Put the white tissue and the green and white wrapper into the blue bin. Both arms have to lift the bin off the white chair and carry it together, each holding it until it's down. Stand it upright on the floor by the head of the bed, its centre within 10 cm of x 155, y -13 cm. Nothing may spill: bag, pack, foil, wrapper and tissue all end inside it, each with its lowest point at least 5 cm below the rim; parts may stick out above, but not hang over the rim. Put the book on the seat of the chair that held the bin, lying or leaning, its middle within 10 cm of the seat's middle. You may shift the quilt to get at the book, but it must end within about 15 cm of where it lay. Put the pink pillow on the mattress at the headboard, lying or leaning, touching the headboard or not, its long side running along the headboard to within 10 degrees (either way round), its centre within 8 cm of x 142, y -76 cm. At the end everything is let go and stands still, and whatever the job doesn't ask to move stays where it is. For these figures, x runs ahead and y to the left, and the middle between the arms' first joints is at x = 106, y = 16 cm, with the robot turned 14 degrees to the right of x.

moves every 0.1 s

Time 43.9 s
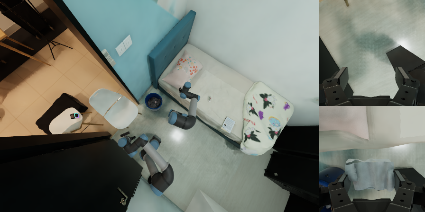C577 R577841378500600500575500434059 L418805223500600500591500541066

R406512500500517500490
R399517499501518499490
R394524498501519499490
R393529497501519499490
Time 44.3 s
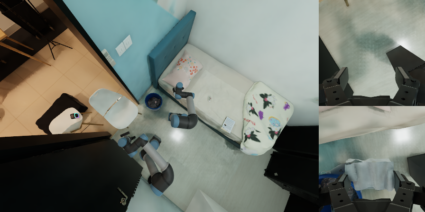C577 R553845378500600499565500424059 L418805223500600500591500541066

R393535496501520500490
R394539496501520500490
R395542495501520500490
R395545495501520500490
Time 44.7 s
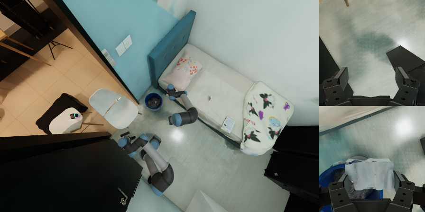C577 R528855376500600499551499414058 L418805223500600500591500541066

R395546495501520500490
R395547495501519500490
R395547495501519500490
R396548495501519500490
